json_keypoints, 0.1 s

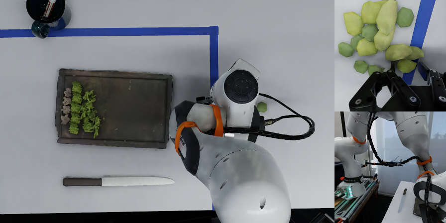R 530 -195 10, 1 0 -100, -1 100 0, 54. Camera 450 -32 1117, 7 -1 -100, -15 -99 0
{"arm": {"points": [529.6, -194.3, 129.5, 530.4, -231.7, 9.6, 530.1, -157.7, 9.4]}}

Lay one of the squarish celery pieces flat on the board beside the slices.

{"arm": {"points": [527.9, -193.8, 131.5, 528.6, -231.3, 11.6, 527.9, -157.1, 11.4]}}
